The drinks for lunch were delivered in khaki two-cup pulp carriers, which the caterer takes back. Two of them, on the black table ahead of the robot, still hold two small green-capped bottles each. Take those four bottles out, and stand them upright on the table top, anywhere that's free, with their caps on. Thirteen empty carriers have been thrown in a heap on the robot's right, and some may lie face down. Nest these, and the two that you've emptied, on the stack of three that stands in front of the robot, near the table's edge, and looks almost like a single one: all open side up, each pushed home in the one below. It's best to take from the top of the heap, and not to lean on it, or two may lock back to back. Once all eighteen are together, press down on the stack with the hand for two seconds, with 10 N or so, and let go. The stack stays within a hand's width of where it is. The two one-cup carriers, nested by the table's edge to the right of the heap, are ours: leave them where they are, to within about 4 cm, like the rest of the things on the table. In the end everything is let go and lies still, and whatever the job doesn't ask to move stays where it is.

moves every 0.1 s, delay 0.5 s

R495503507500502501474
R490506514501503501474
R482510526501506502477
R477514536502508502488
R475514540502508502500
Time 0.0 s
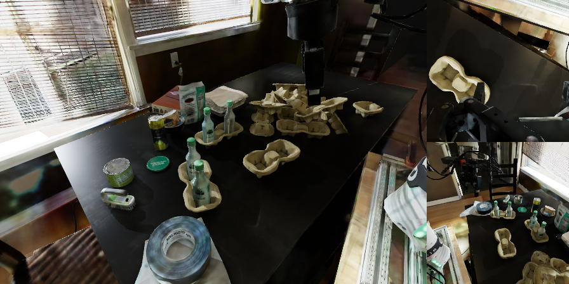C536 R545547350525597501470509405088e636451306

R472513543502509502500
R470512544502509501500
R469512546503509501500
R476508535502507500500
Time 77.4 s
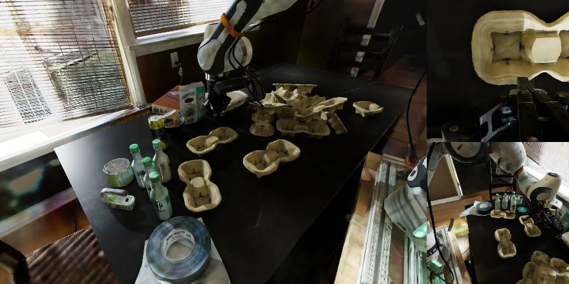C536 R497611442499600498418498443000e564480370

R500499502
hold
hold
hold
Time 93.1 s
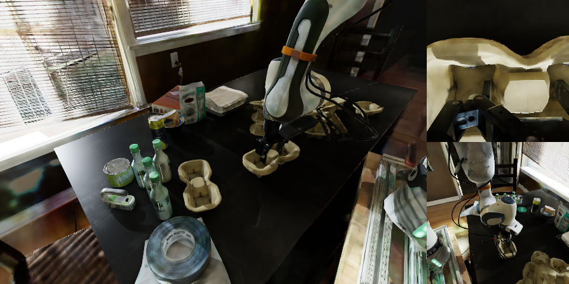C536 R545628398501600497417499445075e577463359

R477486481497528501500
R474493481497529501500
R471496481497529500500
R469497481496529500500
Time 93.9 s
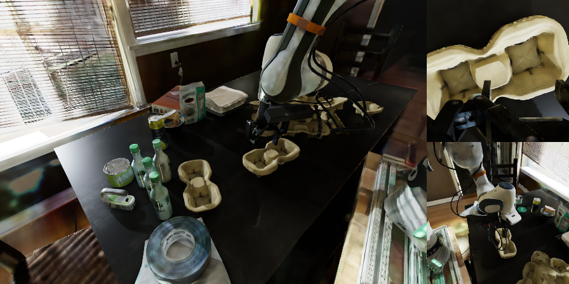C536 R536613395496600498403495477075e582455348

R462500485495530501500
R462501486495529500500
R462503486495529500500
R462504487494529500500
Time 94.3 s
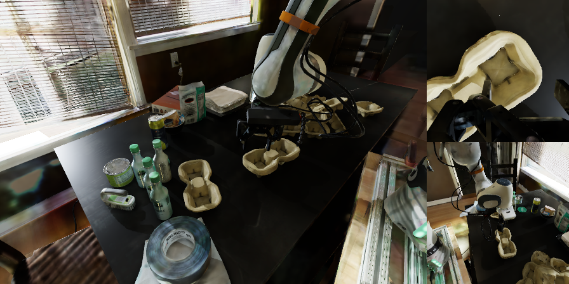C536 R527612389493600498400493505075e580455345

R462506487494529500500
R462506487494529500500
R462507487494530500500
R461507487493530500500
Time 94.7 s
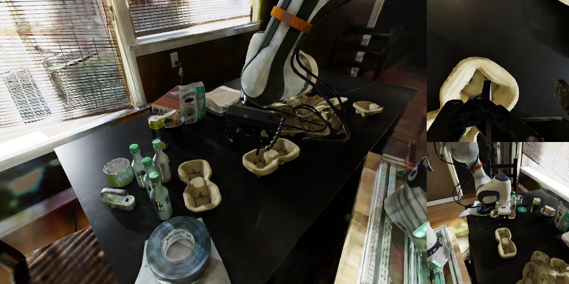C536 R516609384488599498407490536075e578455342

R461507487493529500500
R461506488493529499500
R462507488493528499500
R470508491494521499500
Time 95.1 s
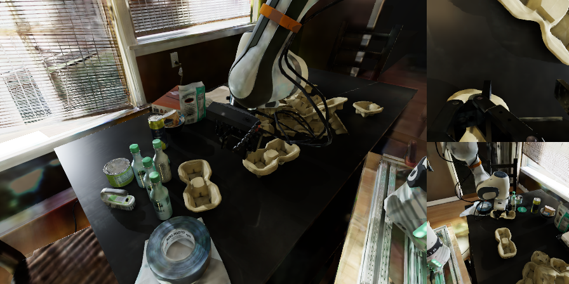C536 R507608379485599497422490561075e575456340

R473508492495518499500
R476508493495517499500
R477508494495516499500
R478508494495514498500
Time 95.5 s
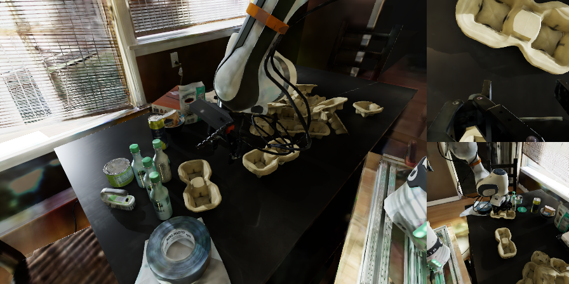C536 R498607375482598497440492579075e572457338

R483508496496510498500
R485508496496509498500
R485508496496509498500
R485508495496509498500
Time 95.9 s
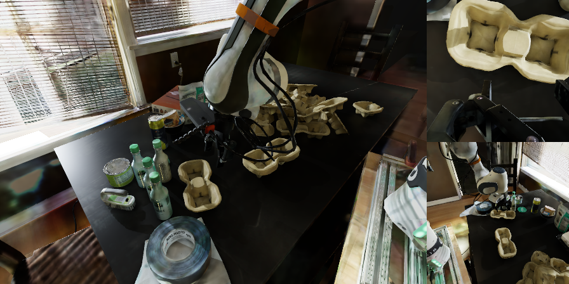C536 R492607373480598497455494589075e569459336

R484508495496509498500
R483508495496509498500
R486508496497507498500
R489509497497505498500
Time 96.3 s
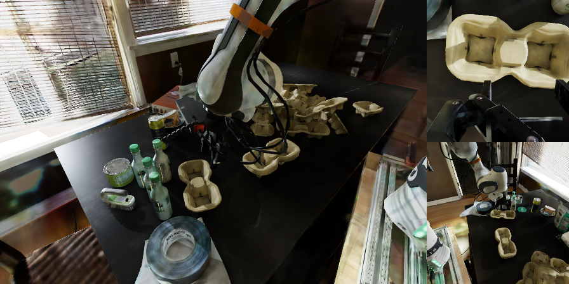C536 R488606371479598496465496593075e568459335

R491509498498503498500
R492509499498502498500
R492508499498502498500
R492508499498502498500
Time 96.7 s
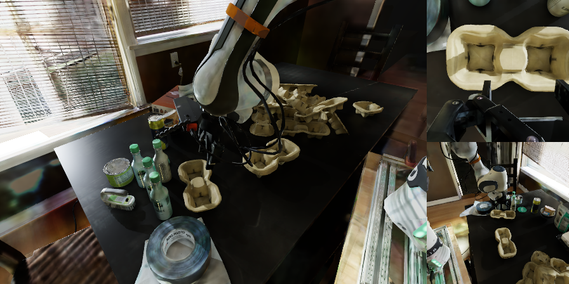C536 R486606370478598496471497596075e567460334

R493508499
R495506499
R497504500
hold
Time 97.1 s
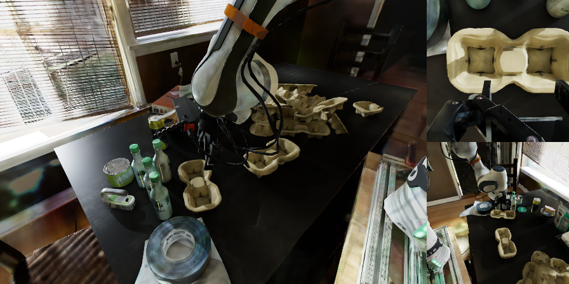C536 R485606370479598496473498596075e566460334

hold
R501498500
R502497499
R502498499
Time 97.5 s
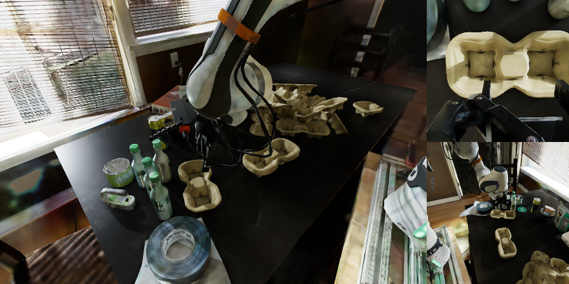C536 R484609370480598495474499597075e564462334

R502498499
R502498499
R502498499
R502498499
R502498499
R502498499
R502498499
R502498499
R502498499
R502499499
R502500499
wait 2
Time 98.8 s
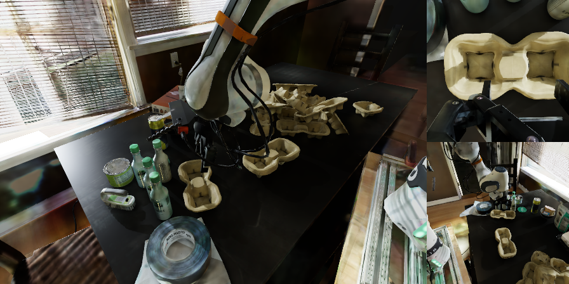C536 R483609370480598495474500597075e563462334

hold
hold
hold
R497509500
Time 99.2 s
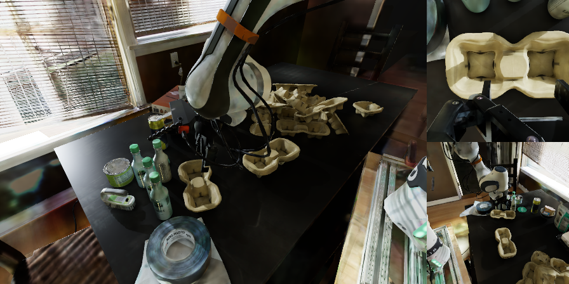C536 R484608370480598495474500597075e564462334

R495518499
R491532499501500501500
R488546501
R487543505502500502500
R484546508
R482546509
R481543509
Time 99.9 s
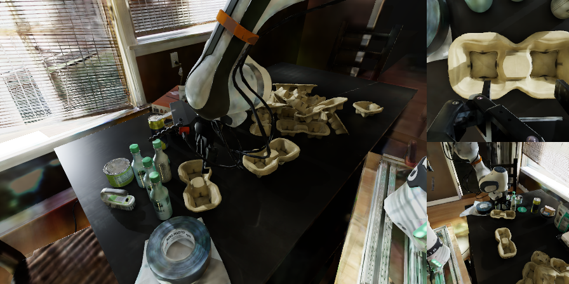C536 R484609368480598494474501597075e563462334

R482540508
R483536508
R484533507
R486525507
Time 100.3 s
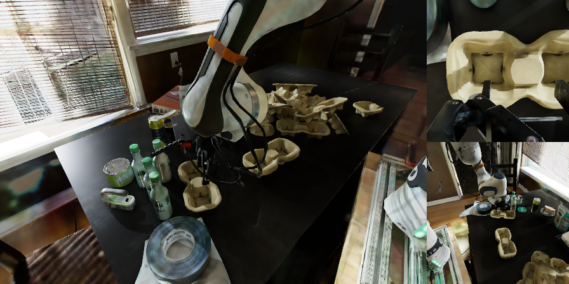C536 R483619367480598493473501596075e557468337

R488519508
R489513508
R490510507
R491509507502500501460
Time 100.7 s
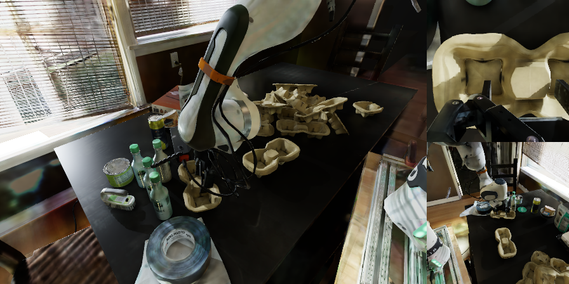C536 R481629367480598493473501596075e552474340

R492510506502500501460
R494510506502500501460
R496508504501500500460
R498508503501500500460
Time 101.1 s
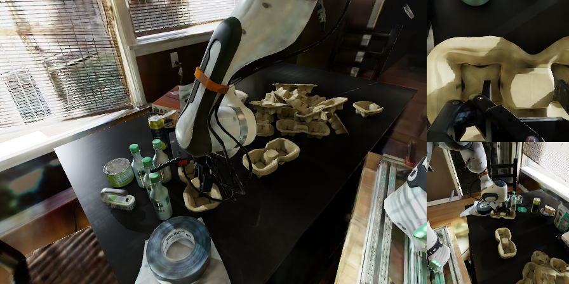C536 R480631367480598494473501596075e550477341

R498508503501501500460
R499499502501501500460
R499490502
R500477502
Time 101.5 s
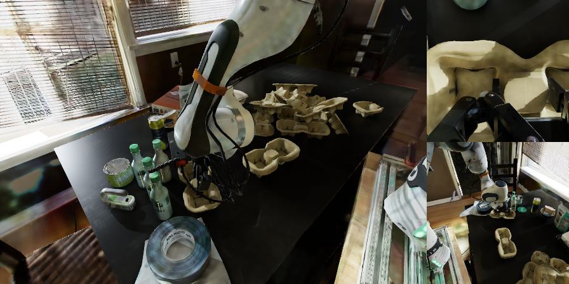C536 R478632368479598495473499596056e549478342

R502465501
R504453499
R507445494
R511438491498500498490
R515434489497500497490
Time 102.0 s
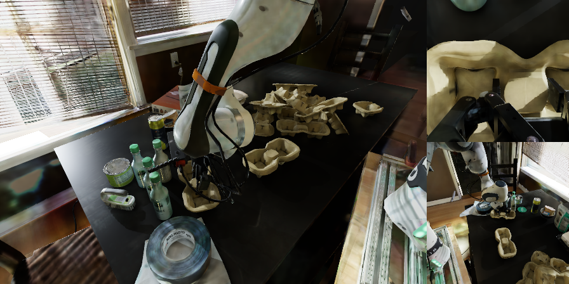C536 R478631369478597495473499596056e550477341

R518429489497500497490
R520427489498501497490
R521432489498501497490
R521438488498501497490
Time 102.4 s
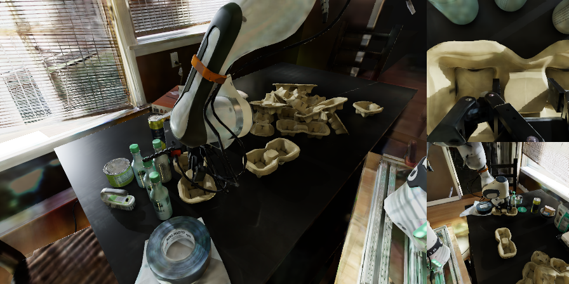C536 R474621371476597497473496596056e553472337

R522458487497501496490
R522475488497501496490
R521488490498501496490
R519495491499501496490
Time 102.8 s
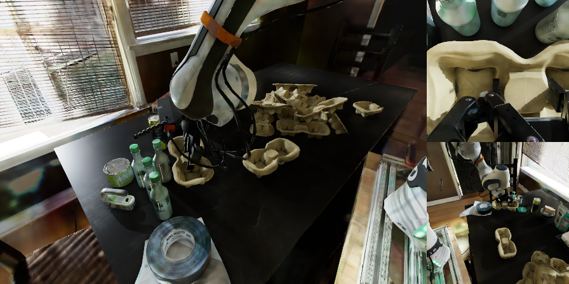C536 R473602371476597497473496596056e562463333

R518496491499501496490
R516495492499501496490
R513494493498501497490
R509493495
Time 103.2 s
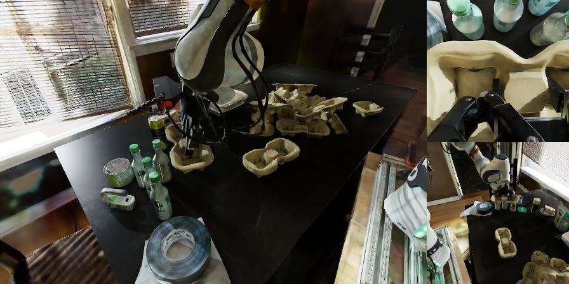C536 R474593370475597496473497596056e569458331

R505494498
R502497499
hold
R499502500
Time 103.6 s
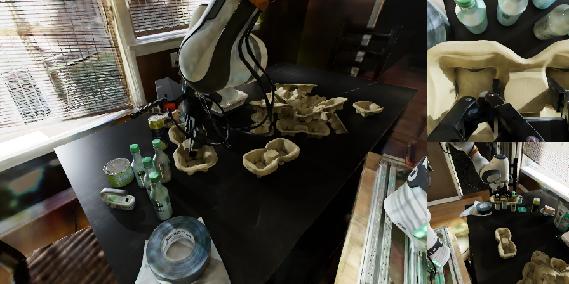C536 R477593369478598496473498596056e570457330

R498503501
R498502501
R498502501
R498502501
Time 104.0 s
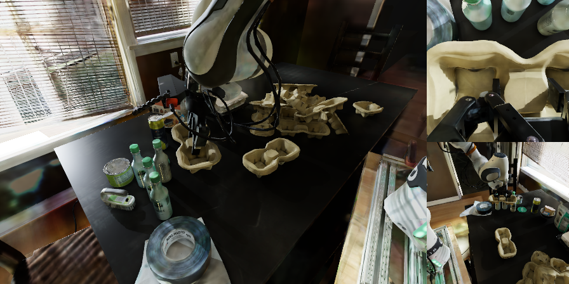C536 R479591368479598495473500596056e573455330

R498502501
R498502501
R498502501
R498502501
R498502501
R497501501
R497501501
R497500501
R497500501
R497500501
hold
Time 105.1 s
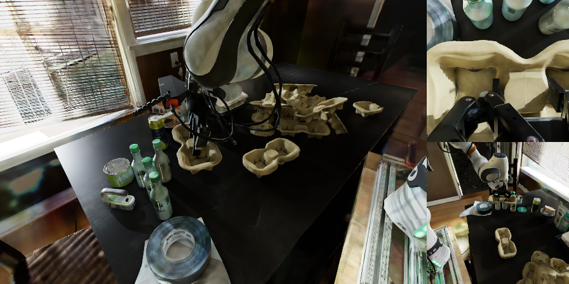C536 R480592368479598495473500596056e573455330

hold
hold
hold
hold
R507501503501495500490
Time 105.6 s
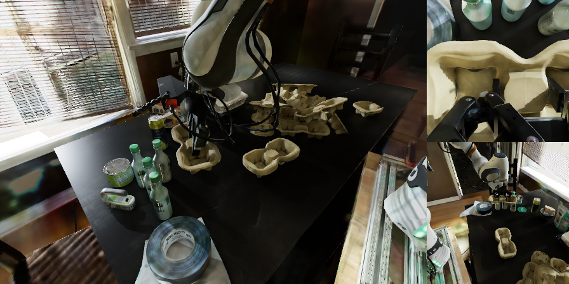C536 R479592368479598495473499596056e573456330

R514502506502489499490
R524504511502482498490
R534506514503477497490
R540507514502474496490
R543506512501472496490
R543504509500471497490
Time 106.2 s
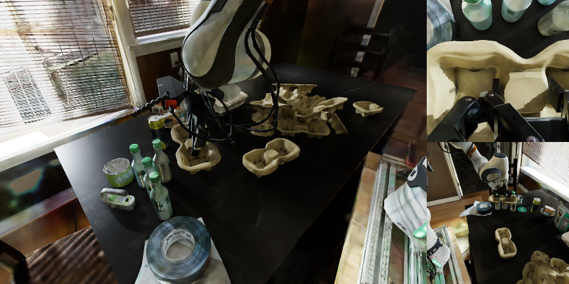C536 R479592369479598495470499595056e572456331

R543501508500471497490
R543500507500470497490
R544498506500470497490
R544498505499470498490
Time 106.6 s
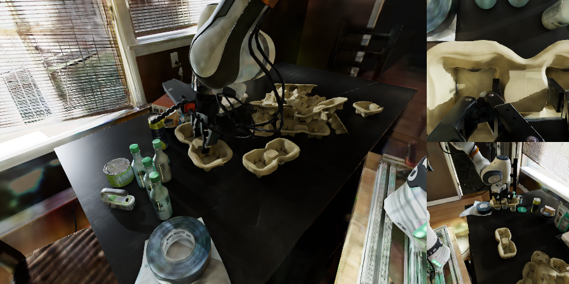C536 R487595374484599495449496586056e573456333

R544498505498471498490
R544499506498471498490
R543499506498471498490
R543499506497470498490
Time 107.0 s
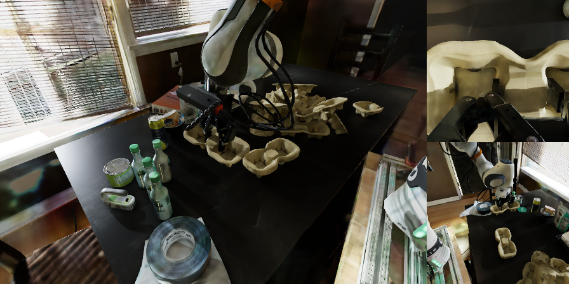C536 R496598380489599492427497568056e575455336

R543499505497470498490
R542499506497470499490
R542500506497471499490
R542500505496471499490
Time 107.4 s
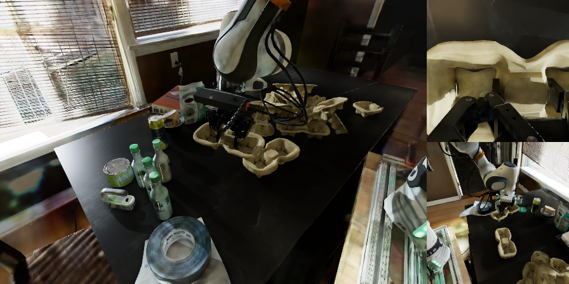C536 R505600383493599490412499548056e577455338

R543499505496471499490
R543499506495471499490
R543499507495471499490
R542500507495471500490
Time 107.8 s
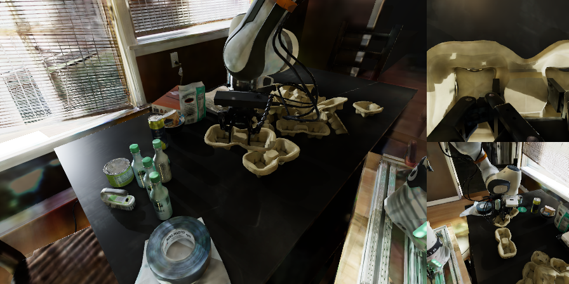C536 R517602388499599488401501517056e579454341

R541500507495471500490
R539502506494471500490
R537503505494471499490
R534507505494474499490
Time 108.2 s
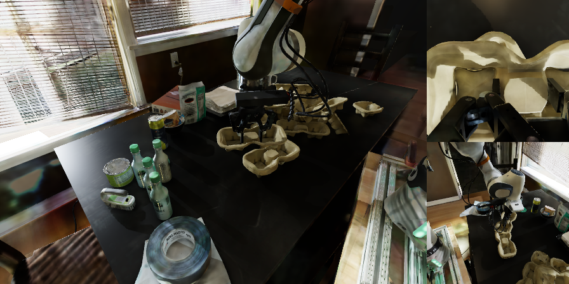C536 R527604392504599485401503489056e580454343

R532512505495478499490
R526523503496485499490
R520532501497491499490
R513534499499495500490
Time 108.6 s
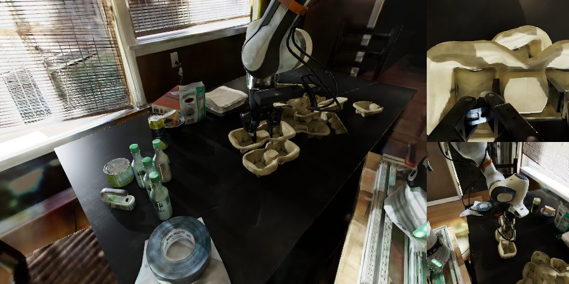C536 R535605396508598483406501465056e582455345

R506534499499497501490
R502529498
R500525498
R499521500
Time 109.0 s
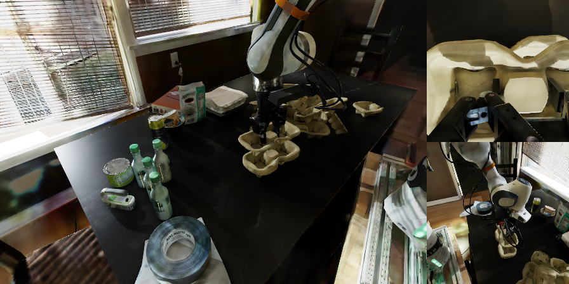C536 R544610398513597480415500447056e580456349

R499517501
R499514501
R499510502
R499509501
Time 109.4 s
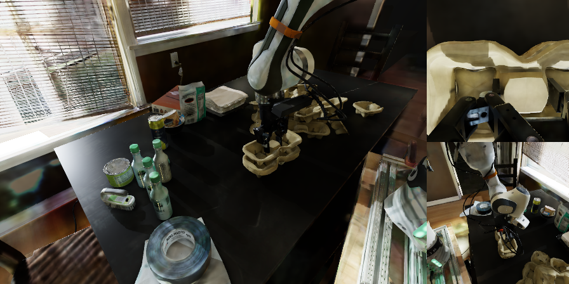C536 R546618397514597480417501445056e576460352

R498509501
R499510501
R499510501
R499508501
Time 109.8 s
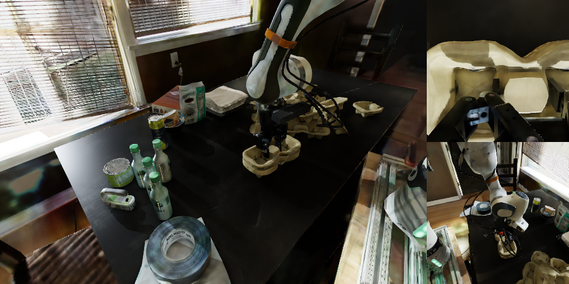C536 R546623397514597480417501444056e572463355

R499505501
R499505501500500501519
R499505501501500501519
R499505501501500501519
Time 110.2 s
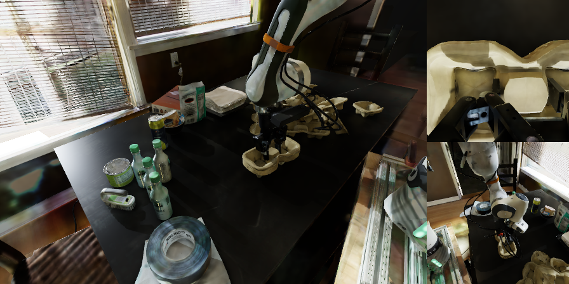C536 R546626397514597480417501444056e571464356

R499504501500500501511
R499503500
hold
hold
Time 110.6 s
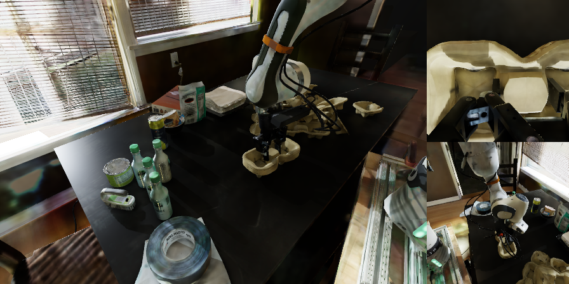C536 R546626397514597480417500444063e571465356

hold
hold
R501498500
R501498500
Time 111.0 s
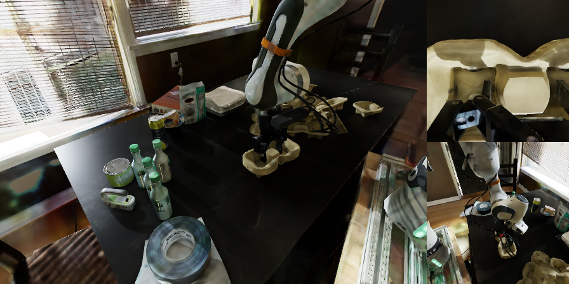C536 R546628397514597480417500444075e570466357

R501498500
R501498499
hold
R500498499
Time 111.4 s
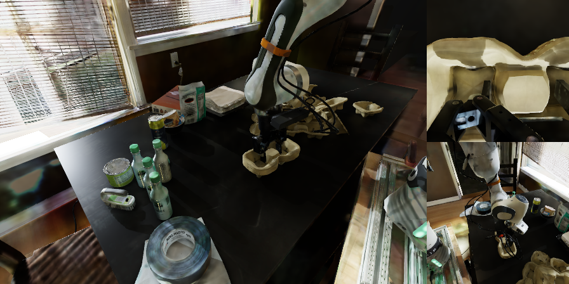C536 R545627398513597480417500444075e570466357

R500498499
R500498499
R500498499
R500498499
R500498499
hold
hold
R501499498
R502500498
R502500498
R502500498
R501500499
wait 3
R499490501
R498480503
R497462507500499500500
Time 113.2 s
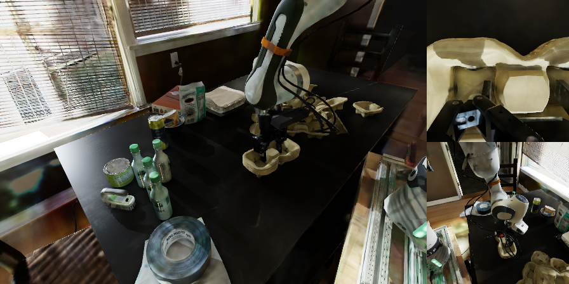C536 R545627397513597480417500444075e571465356

R498448511501497500500
R503434517501493500505
R507427519502489499505
R512423520502487499500
R514423521502485499500
R516425524502483500500
R517427528502482500500
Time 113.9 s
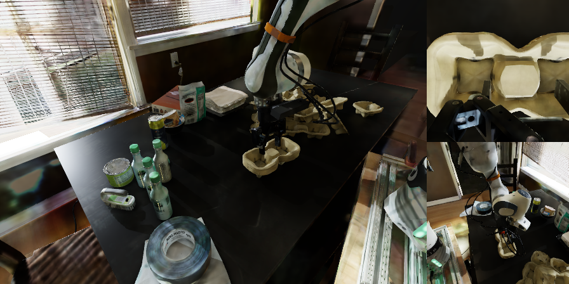C536 R544616400511597480419498442076e577460352

R521433538502481499500
R525439547502480498500
R527454551502482498500
R526468551501484497500
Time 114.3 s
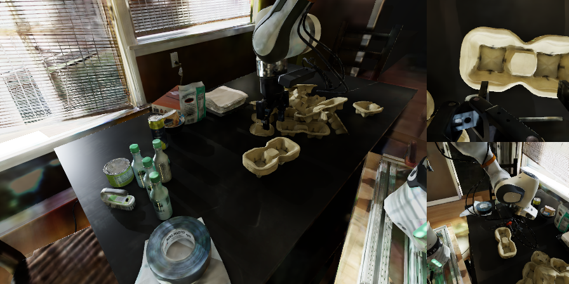C536 R546596406513598483426498433080e589452346

R524479550501485497500
R517489539501489496500
R516495541501490495500
R518499545501489495500
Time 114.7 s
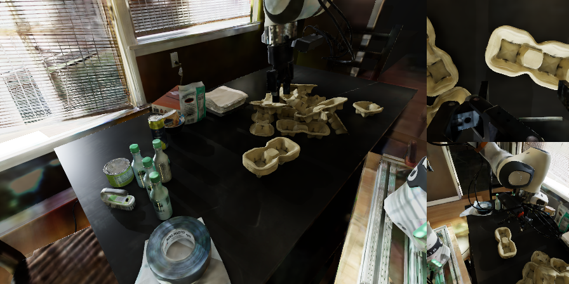C536 R553574417513598487442497419080e601448339

R521501551501488495500
R518502545501491495500
R518502547501491494500
R518502549501490494500
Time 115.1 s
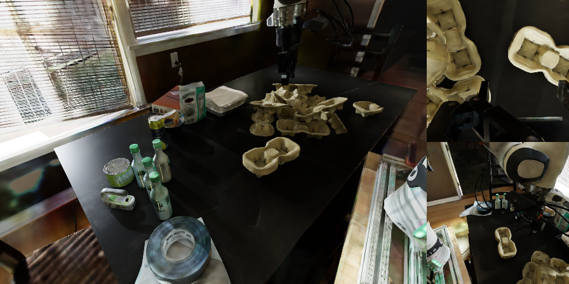C536 R559568426512599489450497413080e603448340

R520501553501488495500
R517502545500490495500
R518501546500490495500
R517500548500490495500
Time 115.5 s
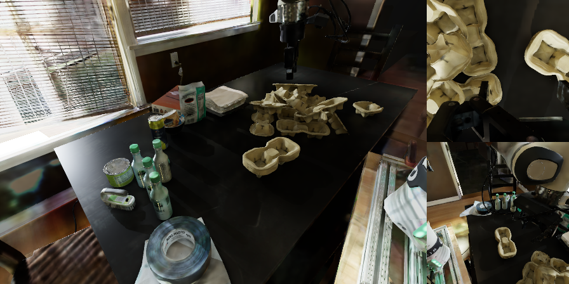C536 R564567436513599491459498409080e601449343

R518498552500489495500
R514499544500491496500
R514498543500492496500
R511498541499493496500
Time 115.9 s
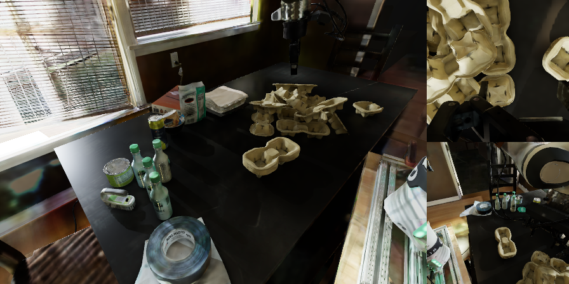C536 R571566447515599494469499405080e598451349

R510497539499493497500
R508498537499494497500
R506499533499495497500
R502501525499497497500
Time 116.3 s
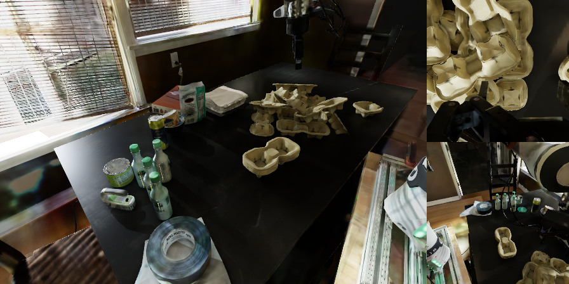C536 R577564458517598496478500403080e596453353

R500502522499497498500
R499502520499497498500
R500501520499497498500
R500501520499498498500
